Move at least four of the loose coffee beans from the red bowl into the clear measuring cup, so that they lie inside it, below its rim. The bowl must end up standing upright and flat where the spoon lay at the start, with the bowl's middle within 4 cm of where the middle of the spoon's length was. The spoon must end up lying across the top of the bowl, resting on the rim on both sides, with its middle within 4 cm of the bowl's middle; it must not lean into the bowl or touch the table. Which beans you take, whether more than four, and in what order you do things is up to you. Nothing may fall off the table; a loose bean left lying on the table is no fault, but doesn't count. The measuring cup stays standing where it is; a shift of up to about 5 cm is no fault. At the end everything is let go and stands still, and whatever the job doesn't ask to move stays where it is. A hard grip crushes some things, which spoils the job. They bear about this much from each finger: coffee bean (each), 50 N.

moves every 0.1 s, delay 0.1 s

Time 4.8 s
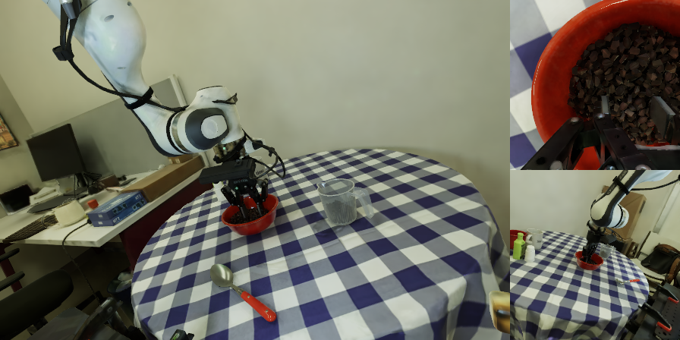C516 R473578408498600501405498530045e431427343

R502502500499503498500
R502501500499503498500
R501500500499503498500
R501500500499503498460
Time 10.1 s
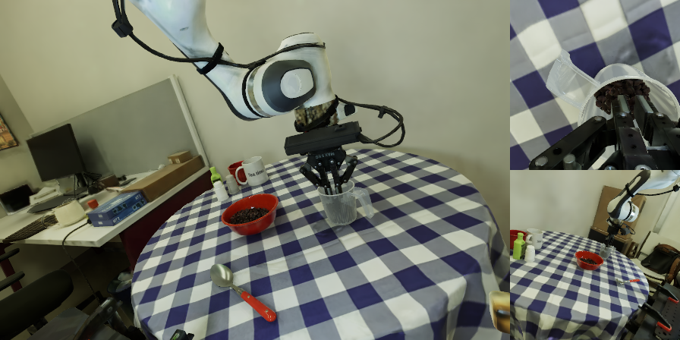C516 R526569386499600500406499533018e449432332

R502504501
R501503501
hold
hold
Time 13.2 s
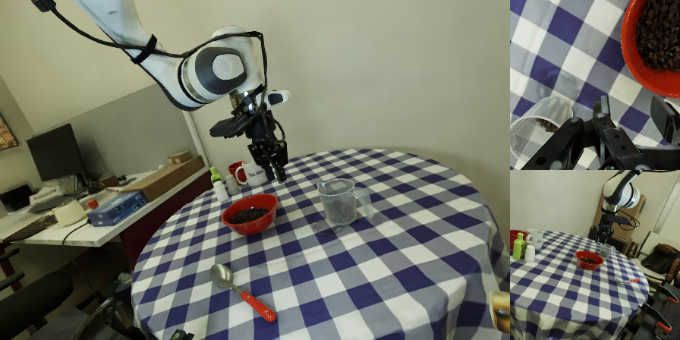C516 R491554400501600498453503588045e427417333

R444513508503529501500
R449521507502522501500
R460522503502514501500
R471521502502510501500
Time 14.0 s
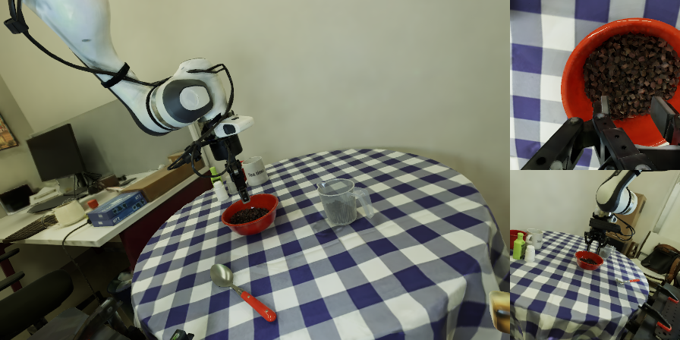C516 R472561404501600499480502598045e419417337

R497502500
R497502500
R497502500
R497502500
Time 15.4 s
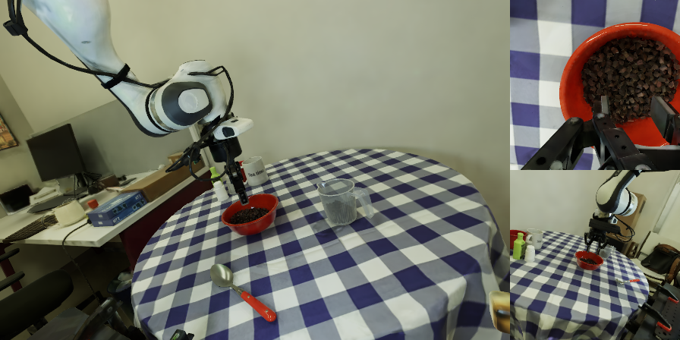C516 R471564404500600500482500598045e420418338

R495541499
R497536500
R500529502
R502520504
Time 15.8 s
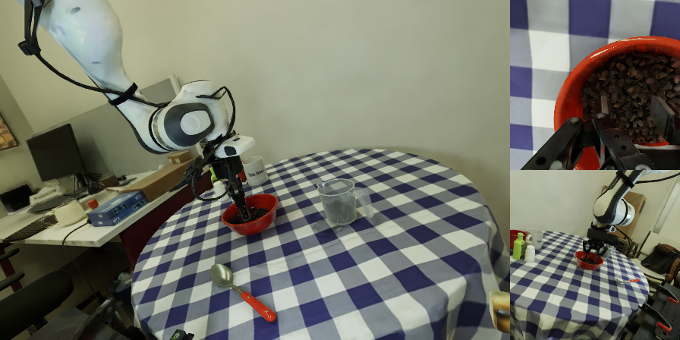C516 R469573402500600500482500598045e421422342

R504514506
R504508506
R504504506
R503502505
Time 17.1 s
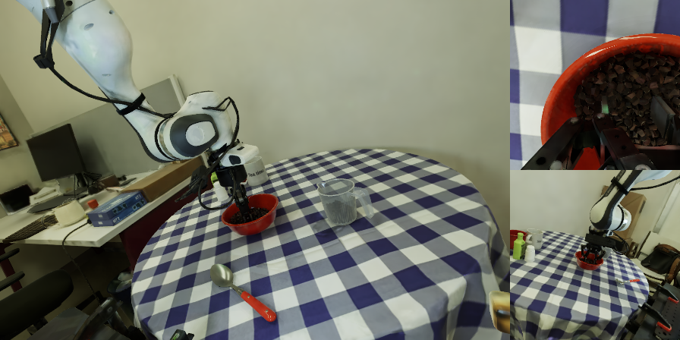C516 R470578404500600500481500598045e423426345

hold
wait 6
R500498500500500500460
R500497500500500500460
R500497500500500500460
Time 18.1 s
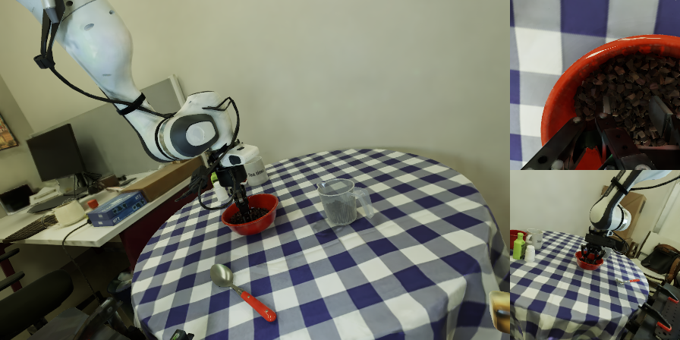C516 R470578404500600500481500598037e423426345

R500498499500500500470
R500499498500500500480
R500499498500500500486
R500499498500500500486
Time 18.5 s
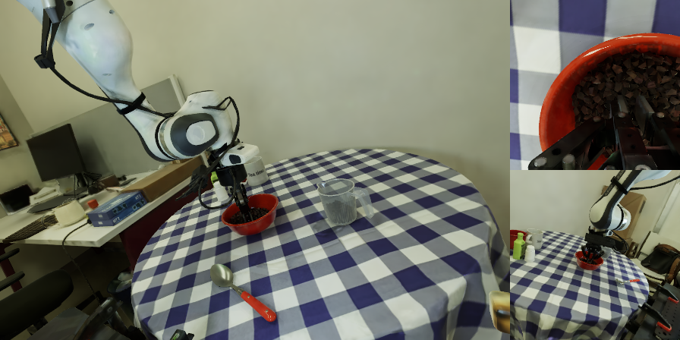C516 R470578404500600500481500598015e423426345

R500499498500500500486
R499499498
R499499498
R499499498
R499499498
R499499498
R499499498
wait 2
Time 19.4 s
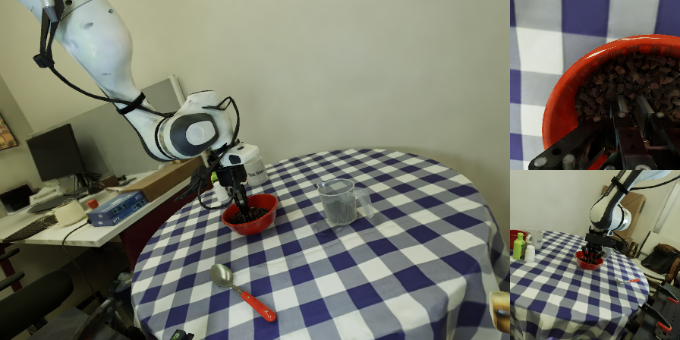C516 R469578403500600499481501598015e423426345

hold
hold
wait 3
R501486501
R501471501
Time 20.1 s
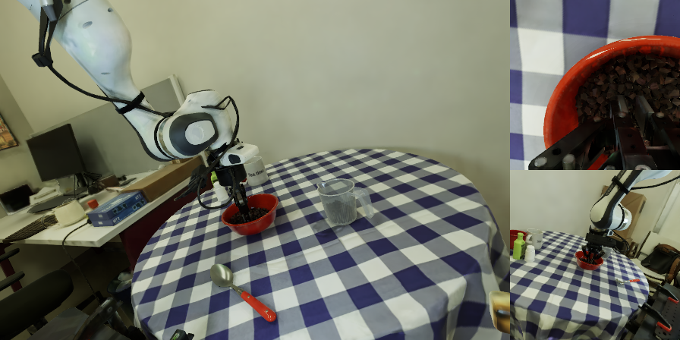C516 R469578403500600500481500598015e423425344

R501449500
R501432497
R520437489
R538450482
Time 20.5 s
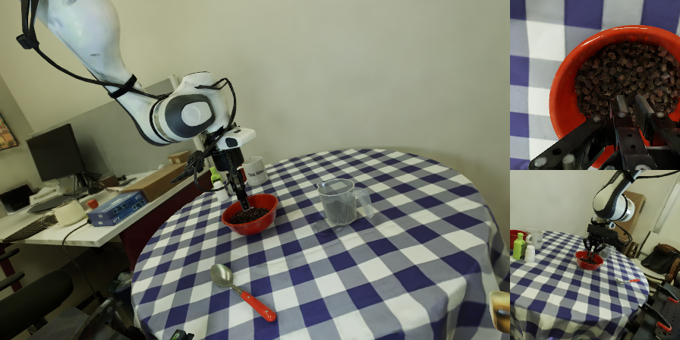C516 R471563405499600501480499598015e421419338

R558471475
R571489472
R578499474
R581503478
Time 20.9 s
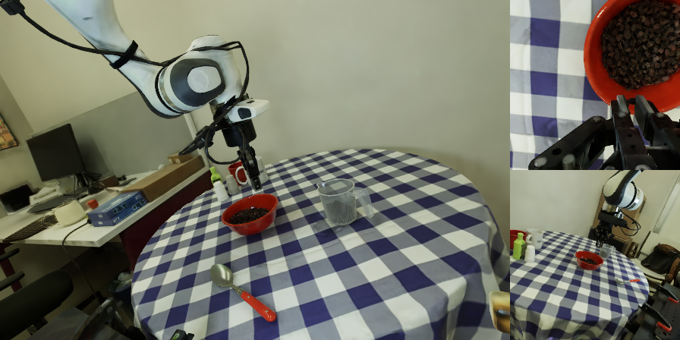C516 R489554396499600502482498598015e425415331

R581505482
R581507485
R576508488
R571509491
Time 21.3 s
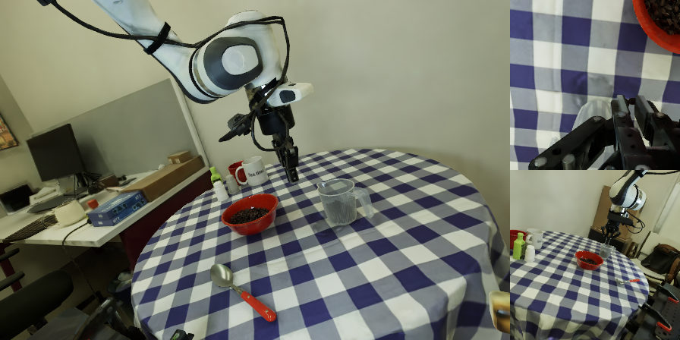C516 R511552388500600501482499598015e433418330

R556509496
R543509500
R526509505
R515509507
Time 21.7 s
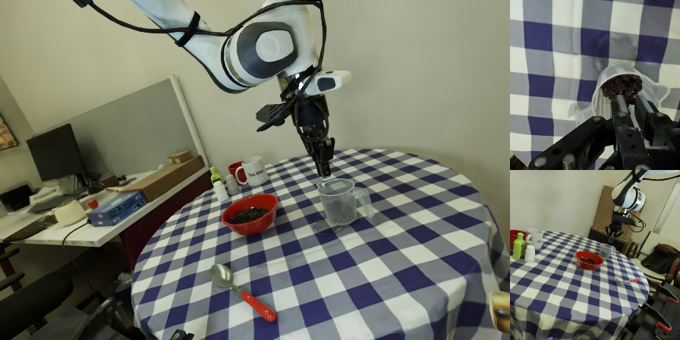C516 R524553384500600501482499598015e439422331

R508508508
R506508507
R505507506
R505507506
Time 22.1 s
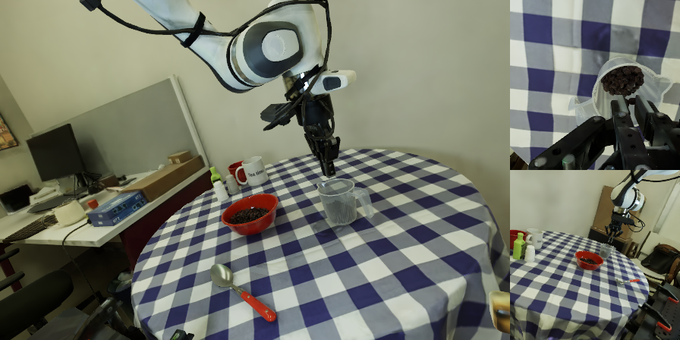C516 R525553385500600501481499598015e440424332

R504506505
R503505504
R502503502
hold
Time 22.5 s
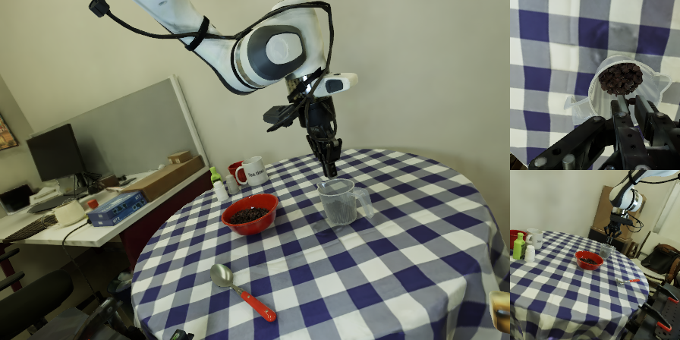C516 R527555386500600500481500598015e441426333

hold
R499498499
R499498499
R499498498
R499498498
R499498498
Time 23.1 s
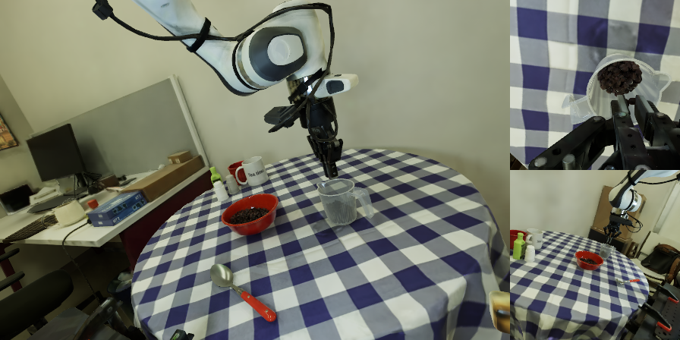C516 R527555386500600500481500598015e441426334

R498499499
R498499499
R498499499
R498499499
R498499499
R498511499
R498522499
R498535499
R501544501
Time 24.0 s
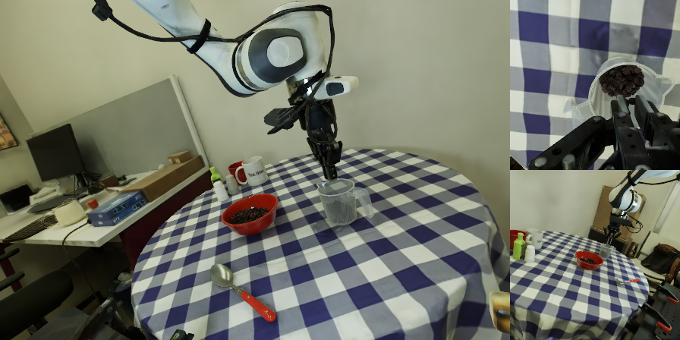C516 R526558385499600499482501598015e442427335

R503543503
R504538505
R506526505
R507515506502498499490
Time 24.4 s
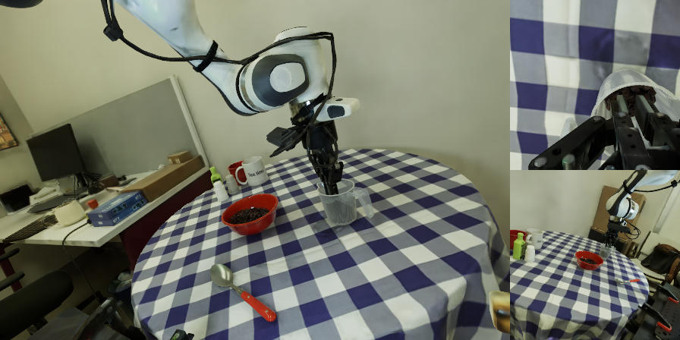C516 R524568384499600498482502598015e443431337

R509508507503498499490
R509505508503498499490
R508506507503499499514
R507506507502499499509
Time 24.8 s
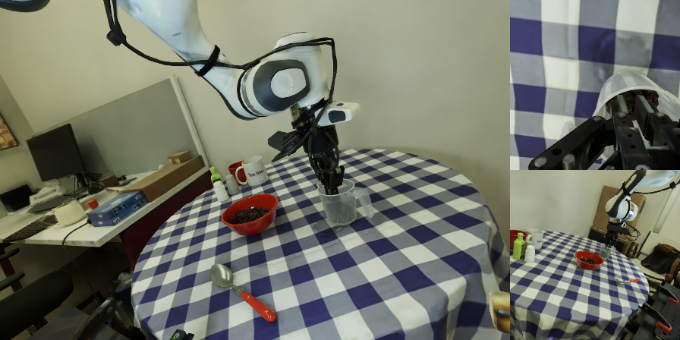C516 R525568385499600498482502598015e444432338

R506507505502499499509
R505506504
R503504502
R501502501
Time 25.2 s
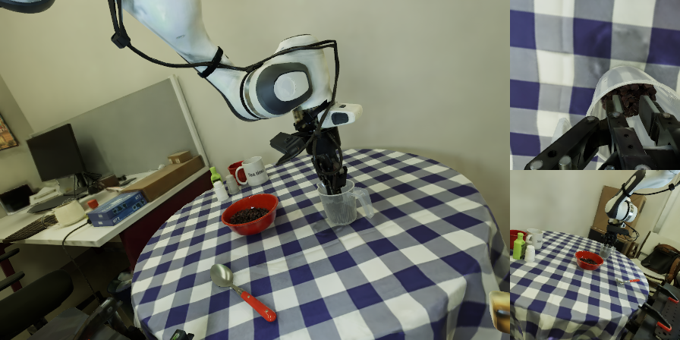C516 R526570386500600500481500598023e445433337

hold
hold
hold
hold
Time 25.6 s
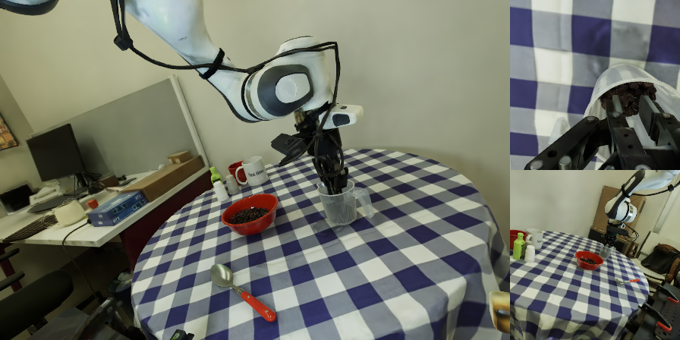C516 R527570386500600500481500598023e445433337

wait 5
R499486499
R499473499
R499460499
R497451497
R492450492498498501500
R488453487497497501500
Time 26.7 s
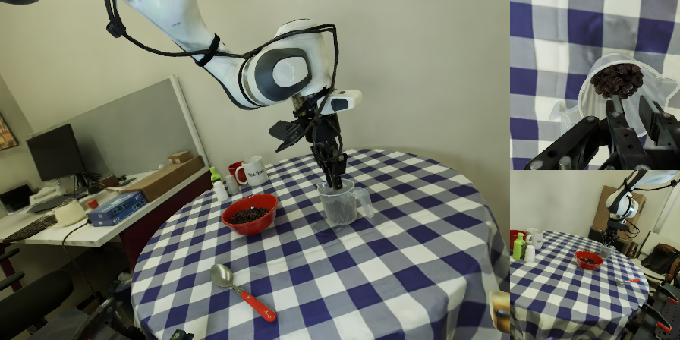C516 R528560388501600503481498598023e443429335

R480467480497487501500
R474479474496478500500
R467490468496470500519
R462496466497465500519
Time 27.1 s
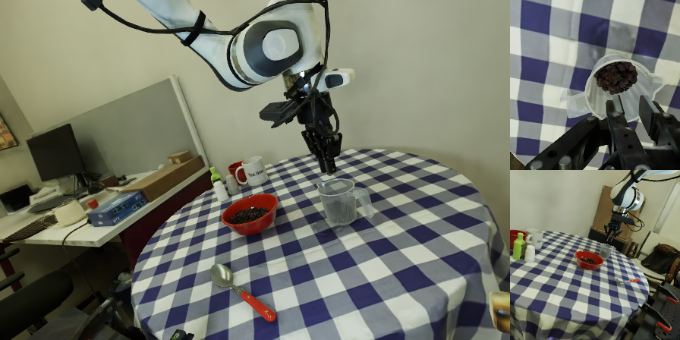C516 R524552384500600501465499594027e440422330

R460499466498463500516
R459499466499461500507
R460498466500461499500
R461497466500461499500
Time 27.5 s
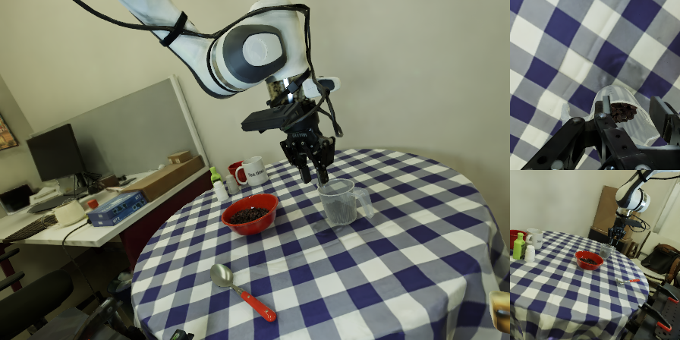C516 R515554378499600500436500577043e437417326

R461496465500461499500
R461496466500461499500
R462496466501461499500
R462496467501461499500
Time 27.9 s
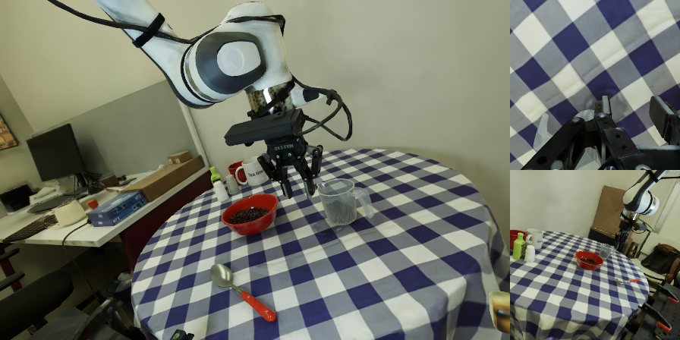C516 R503555369499600499409499542043e433411318

R463496467500461499500
R464496467500461499500
R464496468500461499500
R465496468501461499500
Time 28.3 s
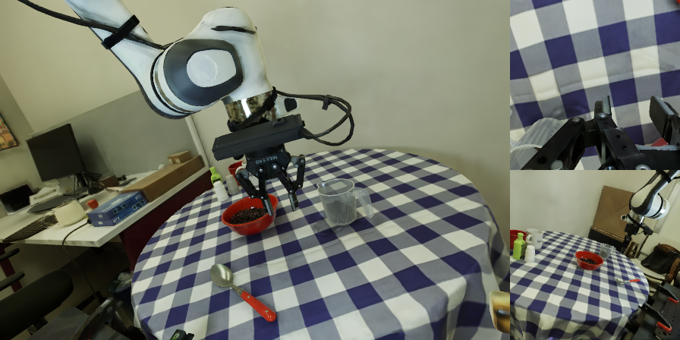C516 R493556361498600499400498504043e430407312

R466497469501461498500
R468498470501461498500
R465504469501463498500
R463509468501465498500
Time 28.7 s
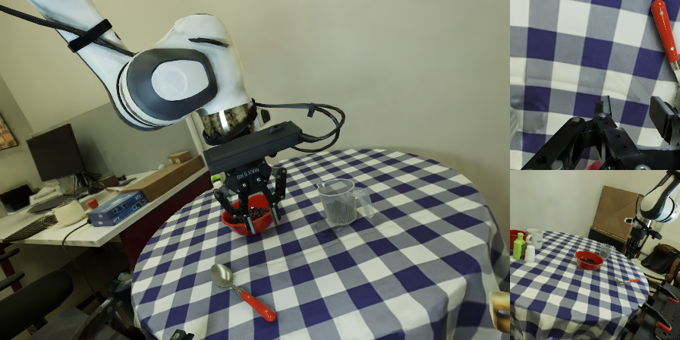C516 R484557354499600499405498470043e427404308

R463518467501471498500
R464525468501476499500
R471523474500483499500
R479520481500487499500
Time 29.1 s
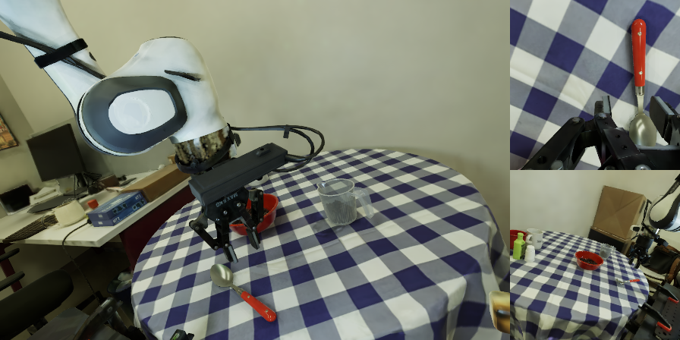C516 R471564344499600500418499443043e426404307

R490513489500492499500
R497507495500495499500
R501503498
R503501500
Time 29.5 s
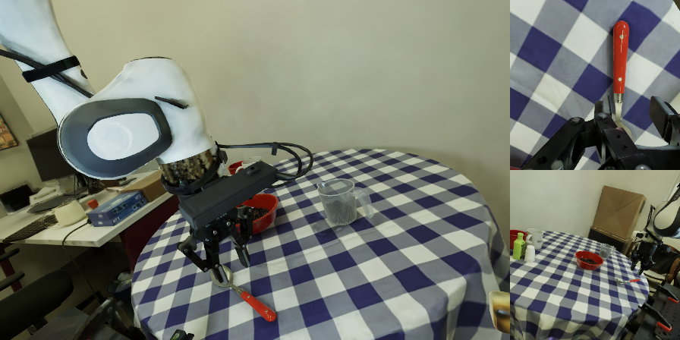C516 R468567342499600499421499438043e427404308

R503500500
R503500499
R503501499
hold
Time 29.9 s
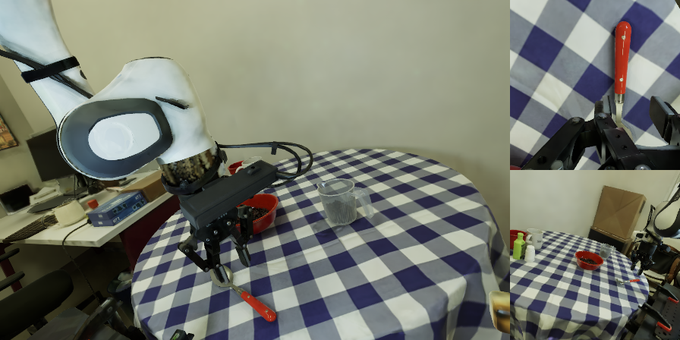C516 R469567342500600499422499437043e427405308

hold
hold
hold
hold
